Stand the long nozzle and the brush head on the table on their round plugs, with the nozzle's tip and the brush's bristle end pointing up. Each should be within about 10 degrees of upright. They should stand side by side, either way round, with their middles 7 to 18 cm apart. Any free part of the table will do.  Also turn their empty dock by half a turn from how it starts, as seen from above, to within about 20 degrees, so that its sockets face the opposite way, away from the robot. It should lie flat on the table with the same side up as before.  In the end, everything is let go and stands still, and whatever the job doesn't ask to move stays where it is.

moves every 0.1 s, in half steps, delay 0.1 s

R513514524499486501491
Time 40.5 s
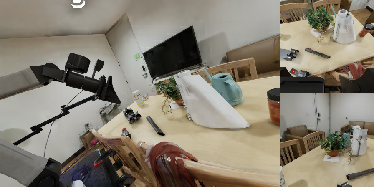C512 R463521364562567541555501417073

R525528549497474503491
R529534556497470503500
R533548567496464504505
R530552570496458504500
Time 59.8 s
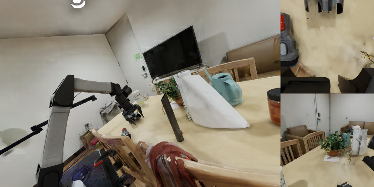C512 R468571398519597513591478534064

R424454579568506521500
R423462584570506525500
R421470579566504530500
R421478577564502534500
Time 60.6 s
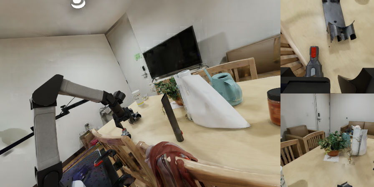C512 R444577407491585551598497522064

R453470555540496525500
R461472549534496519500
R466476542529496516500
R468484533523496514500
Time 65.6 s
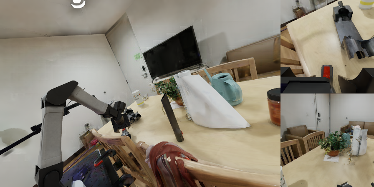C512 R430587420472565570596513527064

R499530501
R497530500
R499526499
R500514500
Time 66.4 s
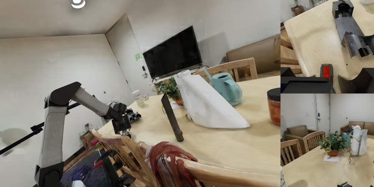C512 R430591419472567569596513525064

hold
hold
hold
R501496501
R501498501501500501460
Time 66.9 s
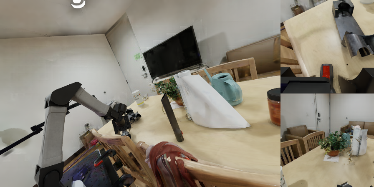C512 R430591419472567569596514525064

R501496501501500501460
R501496501501500501460
R501496501500500500470
R501498501500498500472
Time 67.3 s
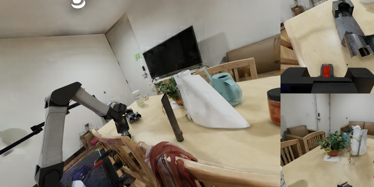C512 R430591419472567569596514525030

R501498501500498500472
R501498501500498500472
R509454503501494493490
R517412502503488486490
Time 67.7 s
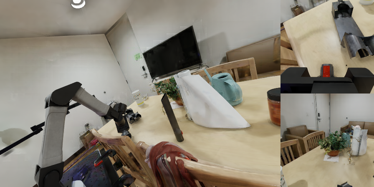C512 R430591420472566569596514525030

R533388504502480472490
R545372505505472460490
R552384497502470452490
R549412478493468452490
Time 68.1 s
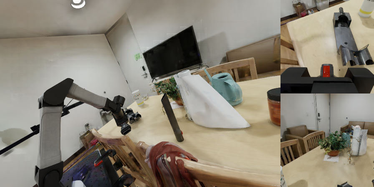C512 R435577424474567569594501534030

R549442455481470454490
R551458444475472454490
R561466436469474454490
R565470432465478453490
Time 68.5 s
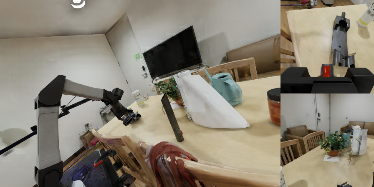C512 R441569423479575562586484548030

R571478426461482454490
R572492422455484457490
R572506416448488461490
R576518412444492466490
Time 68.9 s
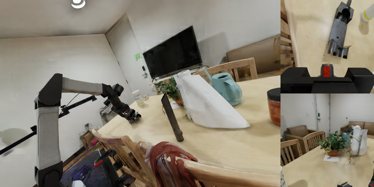C512 R451565417491587549577474558030

R574530408440496467490
R573532404437500470490
R574528405439502472490
R577520408440504470490
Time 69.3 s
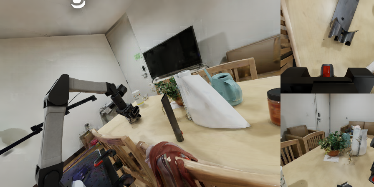C512 R461569409504596528572478565030

R582514409441504469490
R580510411440504470490
R582506415440506470490
R583504416440506470490
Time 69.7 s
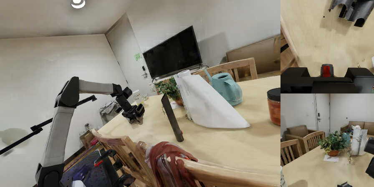C512 R472573401519598504572484568030

R583500419440506470490
R583498419440504470490
R582496423441504469490
R573494429444502471490
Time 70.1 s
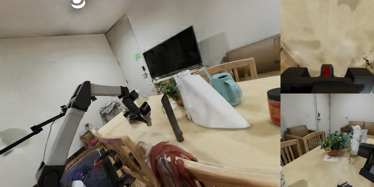C512 R484576394532593481572489568030

R560490438453502477490
R544496451463500484490
R532500458469500489490
R525504466474498492490
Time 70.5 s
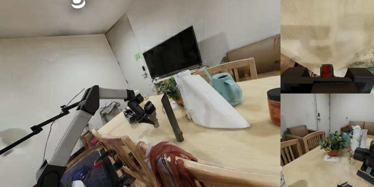C512 R493578390542584466572492568030

R519508468477498495490
R516508471482498496490
R518506473483500495490
R518508476484500496490
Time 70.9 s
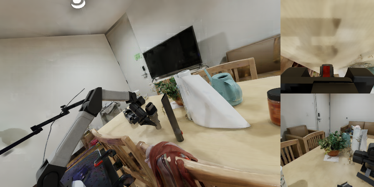C512 R494581388544581460572495569030

R518508476484500496490
R518504478487500496490
R515498478489500497490
R515494481490498496490
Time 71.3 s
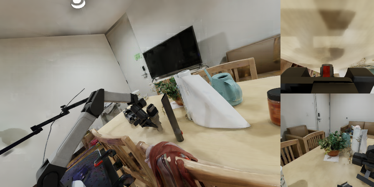C512 R495583387544579458572496569030

R514490483491498497490
R512492484491498497490
R512492484491500497490
R512492484491500497490
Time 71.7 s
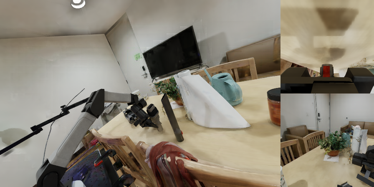C512 R495583387545578457572497569030

R511494486493500499490
R505496489
R501498493
hold
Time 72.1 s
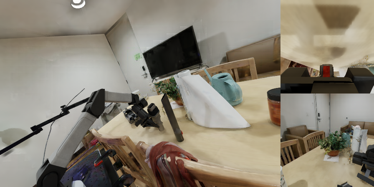C512 R497582385546577455572497569030

hold
R496502502
R496502502
hold
hold
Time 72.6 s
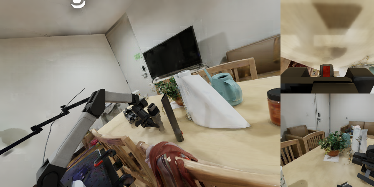C512 R497582385546577455572498569030

hold
R499506501
R499512501
R499516501
R499520501
R500520503
R500518503
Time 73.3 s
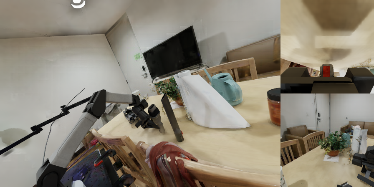C512 R497584384545576454572499569030

R500520506
R499522504
R500524506
R503526506
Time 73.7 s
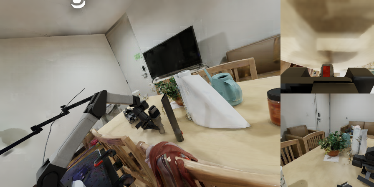C512 R496586384544576453572501569030

R503526506506500497490
R503528508507500496490
R503534508507500496490
R502538507506500497490
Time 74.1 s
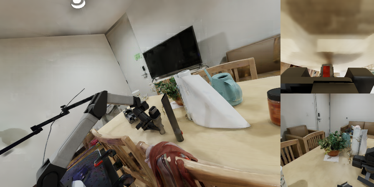C512 R497587384545576453572501570030

R500500500500500500490
R500500500
hold
hold
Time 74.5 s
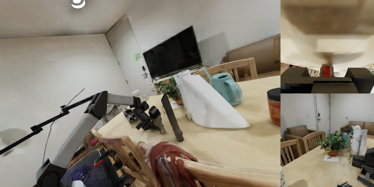C512 R497587384546575453572500570030

hold
R499504501
R499504501500500500528
R499504501500500500528
R499504501500500500526
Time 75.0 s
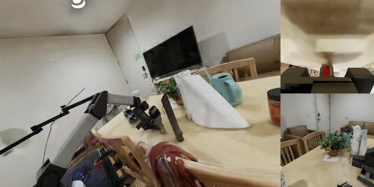C512 R497587384546575453572500570040

R499504501500500500506
R499504501
R500504500
hold
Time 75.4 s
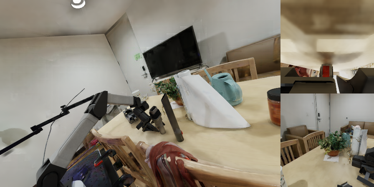C512 R497587384546575453572500570056

hold
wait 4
R472474526504500501500
R446448551507500504500
R428424558519504512500
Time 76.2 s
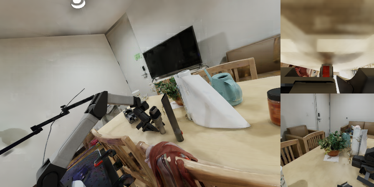C512 R497586385546575453572500570056

R412414560533506521500
R412418543540512530500
R420408531547516532500
R429414534550518531500
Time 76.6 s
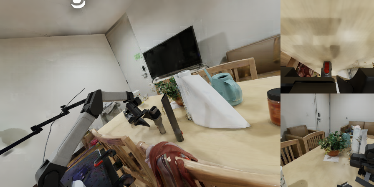C512 R486579394539584461571499570056

R430428541550518531500
R432448548550518534500
R432462554550518534500
R433466564552520533500
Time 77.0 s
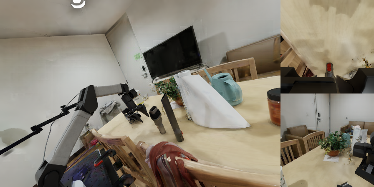C512 R478572400523595478577497564056

R435466574553520531500
R437464586556522529500
R434468595556522529500
R431470600554522527500
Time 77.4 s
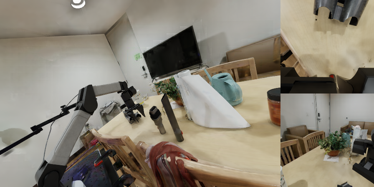C512 R470573407506600495582498556056

R434468612556520526500
R453466599550516517500
R453466599547516517500
R453466596544516517500
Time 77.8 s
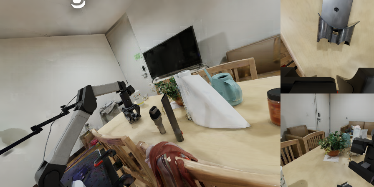C512 R462574418494599512587500549056

R451466592544516517500
R452466587540514516500
R455468576534512513500
R460466562530510512500
